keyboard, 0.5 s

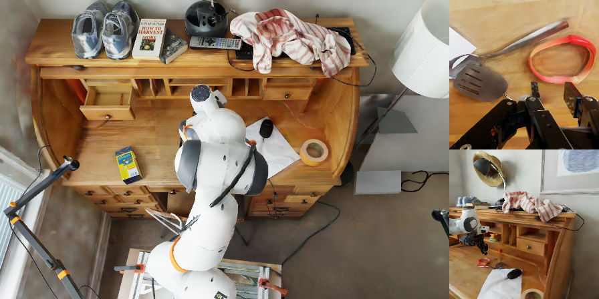R -63 1119 707, 4 96 27, -99 1 14, 34. Camera 1218, 0 89 45, 100 0 0

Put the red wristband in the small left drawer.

> d13 f6 k2 x1
